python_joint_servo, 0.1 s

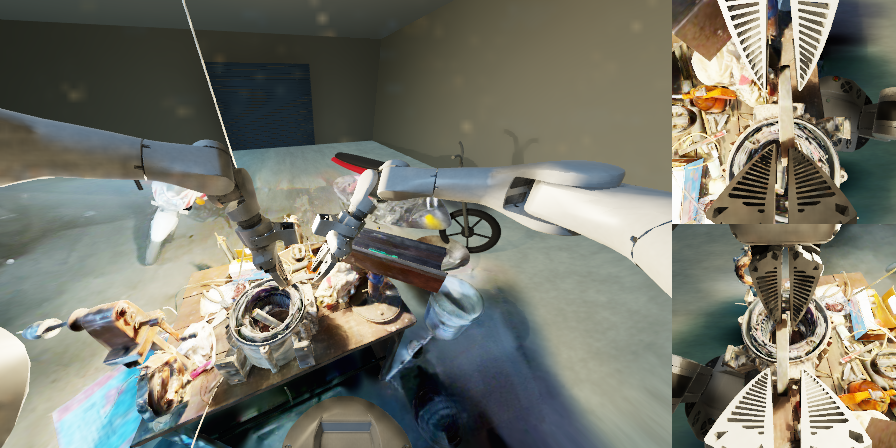R joints 36 -32 -95 -94 44 -35 55, 470 101 277, -16 52 -84, 97 26 -2, 39. L joints -73 59 132 -122 -62 55 -35, 444 200 270, 4 -16 -99, -97 -25 1, 15. Base. Camera 51 27 760, 83 1 -56, 0 -100 -1
right.servo_j([0.632, -0.556, -1.650, -1.640, 0.760, -0.604, 0.955])
right.gripper.move(0.039)
left.servo_j([-1.281, 1.034, 2.303, -2.134, -1.078, 0.967, -0.605])
left.gripper.move(0.015)
base.move(0.000, 0.000, 0.000)

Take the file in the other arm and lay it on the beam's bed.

right.servo_j([0.627, -0.551, -1.651, -1.637, 0.759, -0.603, 0.950])
right.gripper.move(0.000)
left.gripper.move(0.000)
